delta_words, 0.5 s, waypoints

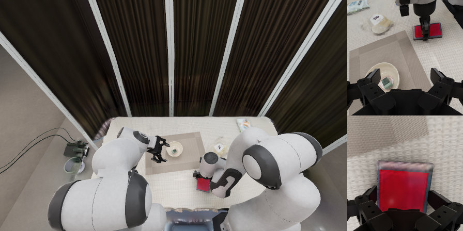R 172 1058 319, 2 100 -1, 98 -2 -19, 85. L -65 887 426, 68 73 0, -19 18 -97, 85. Camera 1067, -2 77 64, 100 3 0

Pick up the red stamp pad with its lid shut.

R right 5 up 3 near 6 tipaway 1 tipleft 1 close 1 L right 0 tipaway 0 open 1
